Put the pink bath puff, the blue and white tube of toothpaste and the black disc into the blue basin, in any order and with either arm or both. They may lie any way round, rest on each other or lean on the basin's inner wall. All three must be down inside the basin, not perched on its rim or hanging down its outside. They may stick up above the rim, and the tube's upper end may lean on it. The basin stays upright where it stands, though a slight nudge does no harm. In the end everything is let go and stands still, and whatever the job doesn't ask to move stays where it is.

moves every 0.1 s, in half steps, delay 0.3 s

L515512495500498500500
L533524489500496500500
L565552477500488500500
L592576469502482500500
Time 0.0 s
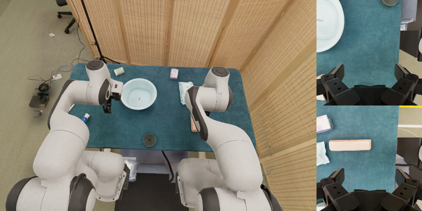C563 R569729359502600496495496400085e560642244 L444730367499600498493498400085e436642251

L615598459502474500500
L624608454502468500500
L626612451502464500500
L626614453502460500500
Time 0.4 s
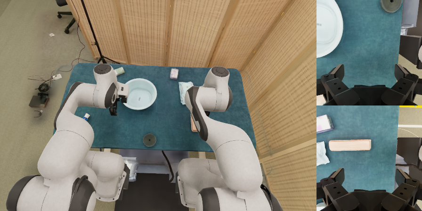C563 R569729359502600496495496400085e560642244 L453735365499600498498498400085e436642251

L624614454502458500500
L626614455500458500500
L626614455500460498500
L628616455498462498500
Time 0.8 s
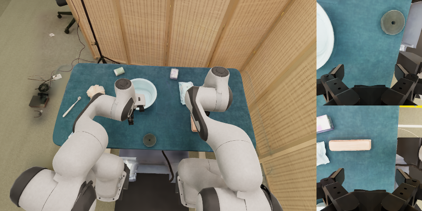C563 R569729359502600496495496400085e560642244 L472750358499600500515500401085e438641253

L621610458498466498500
L615604461495470497500
L595582471493478495500
L576564480493484495500
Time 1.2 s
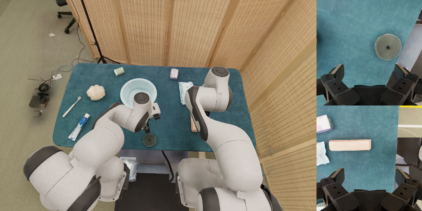C563 R569729359502600496495496400085e560642244 L491765351499600502533503406085e443638263

L547542492493490497500
L525526502496492499500
L511516508498494500500
L504510510
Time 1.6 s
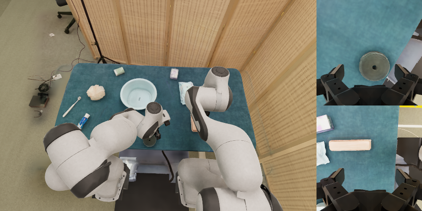C563 R569729359502600496495496400085e560642244 L504775345499600501542501409085e449636277

L501508508
L501508506
L501508504
L502506502
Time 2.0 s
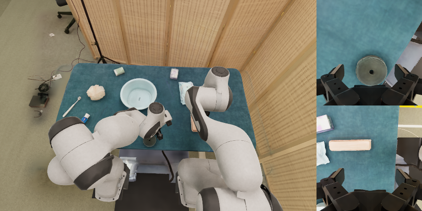C563 R569729359502600496495496400085e560642244 L506777346500600500543500410085e450635281

L502504500
hold
hold
hold
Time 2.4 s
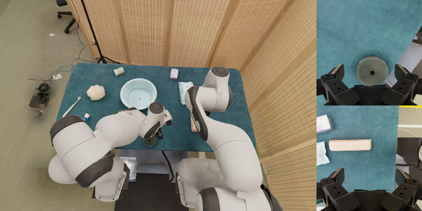C563 R569729359502600496495496400085e560642244 L506778346499600500544500410085e451635283

hold
L500518500
L502540498
L503576495
L503606491
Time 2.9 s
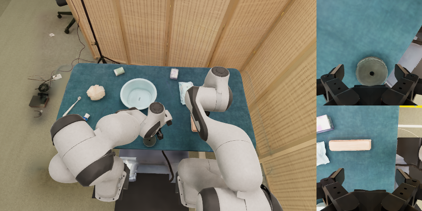C563 R569729359502600496495496400085e560642244 L506778346500600500544500410085e451635284

L506614487493498497500
L509612482491498493500e512546688
L509596482489496494500
L508580487489496496500
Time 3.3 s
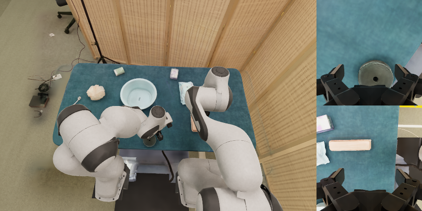C563 R569729359502600496495496400085e560642244 L506786347497600505543505410085e453637295

L498556486494498499500
L488536488
L475518486
L467506485
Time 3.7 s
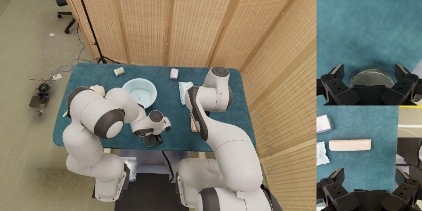C563 R569729359502600496495496400085e560642244 L506799345500600501544500410085e454642316

L461500484
L456496481
L461496482
L463496484
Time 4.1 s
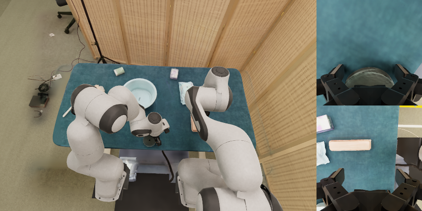C563 R569729359502600496495496400085e560642244 L504803343501600499544499410085e456644321

L469496487
L474496490
L476496492
L479496493
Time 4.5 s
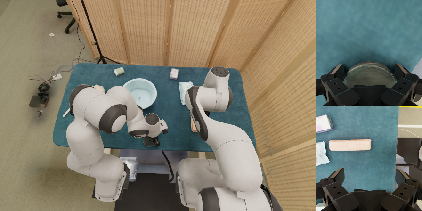C563 R569729359502600496495496400085e560642244 L502803342502600500544499410085e455644320

L481496493
L487496496
L494496501
L501496506
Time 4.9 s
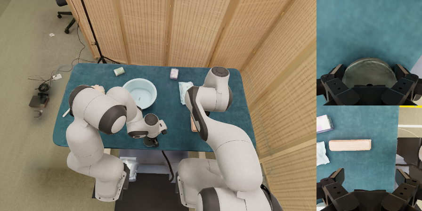C563 R569729359502600496495496400085e560642244 L500803341501600500544499410085e455643319

L505496507
L505498505
L505500503
L504500501
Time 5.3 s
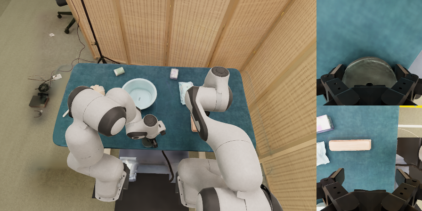C563 R569729359502600496495496400085e560642244 L498803340500600500544500410085e455642318

L502502502
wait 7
L502502500498500500460
L502502498498500500460
L502502498498500500460
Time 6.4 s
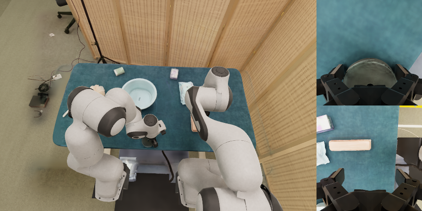C563 R569729359502600496495496400085e560642244 L499802341500600501544501410085e455642317

L500504498498500500460
L498504498498500500460
L498504498498500500460
hold
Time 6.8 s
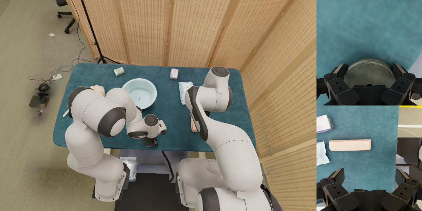C563 R569729359502600496495496400085e560642244 L499802341500600501544501410079e455642317

hold
hold
hold
hold
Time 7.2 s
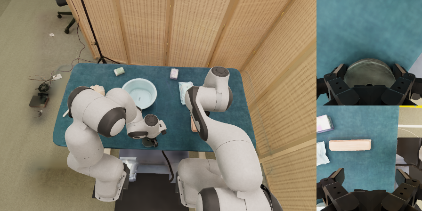C563 R569729359502600496495496400085e560642244 L499802341500600501545501410079e455642317

hold
hold
hold
hold
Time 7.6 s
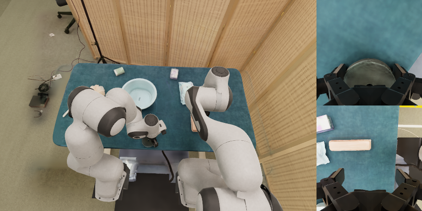C563 R569729359502600496495496400085e560642244 L499802341500600500544500410079e455642317

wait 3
L498480498
L498458498
L496412503
L485370508506502501490
L467346546511500504490e488458212
L456324578513496504490e482470215
L449342624514492502490e486478298
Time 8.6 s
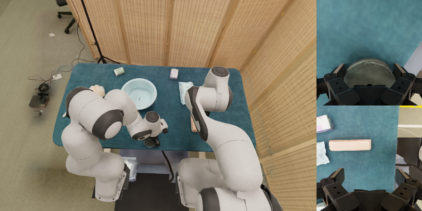C563 R569729359502600496495496400085e560642244 L502799340501600495546495411079e453640312

L453372660518488499490
L449422676516482501490
L446466679506478501490
L448490681500474500490
